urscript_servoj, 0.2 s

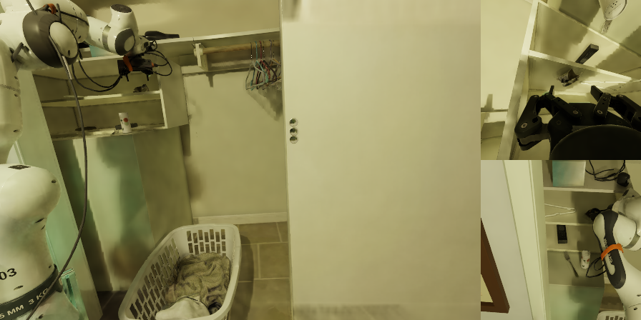R joints 36 11 7 -73 22 132 -31, 562 -531 1066, 73 -31 -61, 40 92 1, 88. Camera -593 -81 867, 70 -68 -23, -71 -70 -9
servoj([0.6349, 0.1945, 0.1259, -1.2795, 0.3907, 2.2999, -0.5330])
rq_move(0)

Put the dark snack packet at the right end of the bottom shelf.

servoj([0.6780, 0.2199, 0.1169, -1.3177, 0.3211, 2.4239, -0.4432])
